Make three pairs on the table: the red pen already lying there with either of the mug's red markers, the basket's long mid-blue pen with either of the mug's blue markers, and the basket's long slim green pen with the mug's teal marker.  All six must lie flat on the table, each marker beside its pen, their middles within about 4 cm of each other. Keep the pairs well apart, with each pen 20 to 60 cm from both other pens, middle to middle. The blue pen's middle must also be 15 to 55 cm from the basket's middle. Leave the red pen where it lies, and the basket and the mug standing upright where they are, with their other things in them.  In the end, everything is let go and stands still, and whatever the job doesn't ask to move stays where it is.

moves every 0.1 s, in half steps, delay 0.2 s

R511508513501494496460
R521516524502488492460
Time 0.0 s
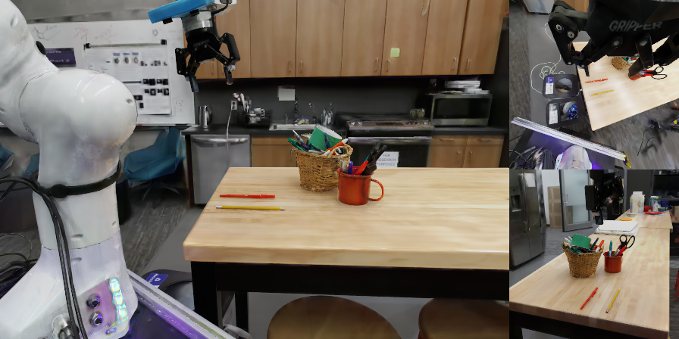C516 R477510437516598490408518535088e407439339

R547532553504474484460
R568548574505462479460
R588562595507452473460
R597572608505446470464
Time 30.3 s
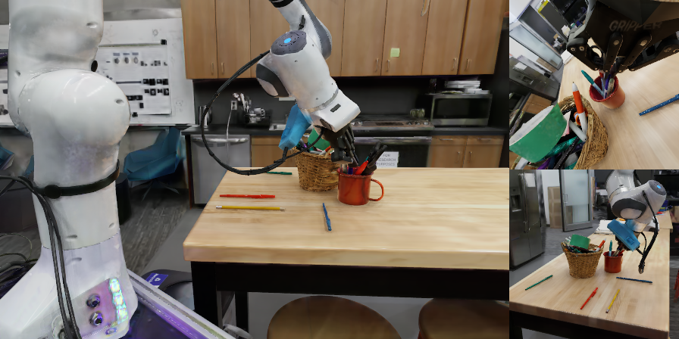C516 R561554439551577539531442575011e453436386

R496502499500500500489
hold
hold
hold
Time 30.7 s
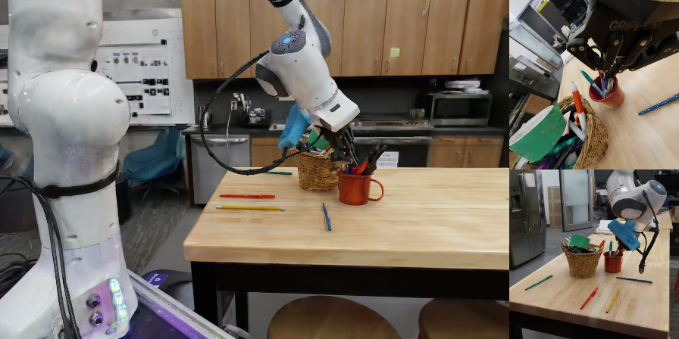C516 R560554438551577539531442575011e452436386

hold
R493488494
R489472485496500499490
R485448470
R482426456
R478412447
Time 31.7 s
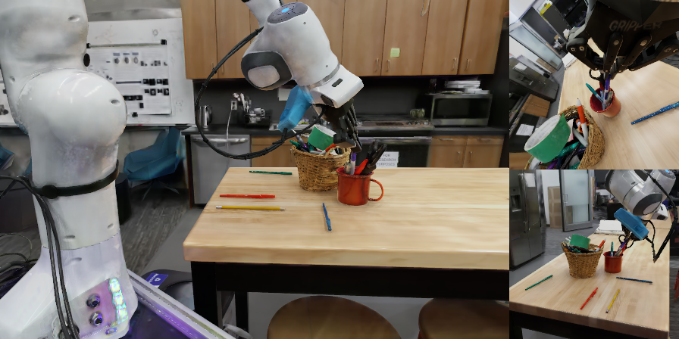C516 R559539429552577536530444577011e440432374

R460382443505500505490
R463390456506502508490
R465404467509504513490
R461458474519510525490
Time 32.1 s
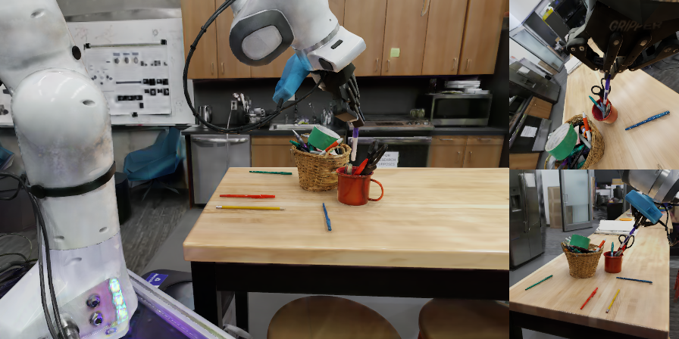C516 R556522420553576538530442576011e424432365

R459506476528516538490
R455558475541524553490
R451590472550530564490
R455606473557532571490
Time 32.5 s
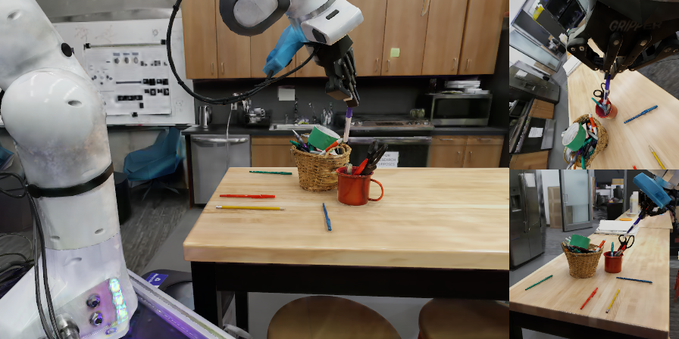C516 R550518416545578544542438566011e415433361

R462612478561534572490
R479616483562534575490
R498622483561532572490
R519630482561532572490
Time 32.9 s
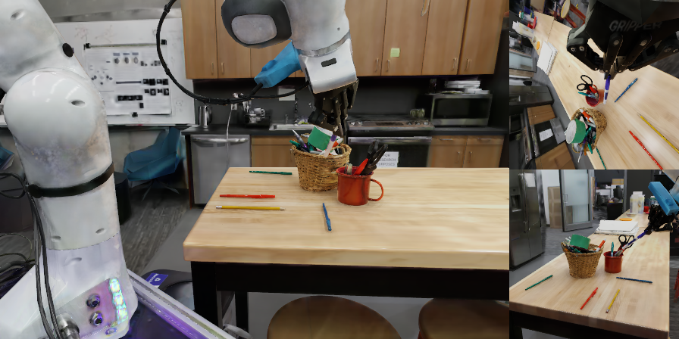C516 R542534410528574561573442537011e421432359

R538634478559532572490
R553638478548528563490
R559646477538522555490
R551638484522512536490
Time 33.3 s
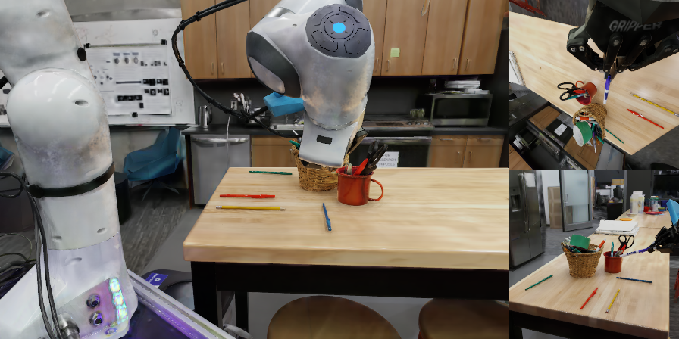C516 R539548408517560578592461510011e437432362

R542628490511504523490
R532604493505500514490
R528578496502498507490
R526554496
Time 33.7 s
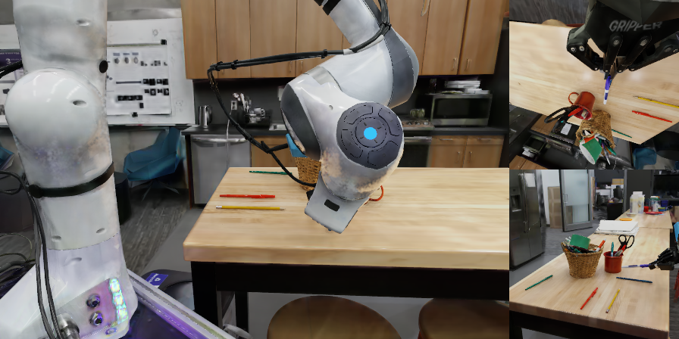C516 R543568406514552584597478498011e463438372

R523538497
R519522496
R517514498
R515508497
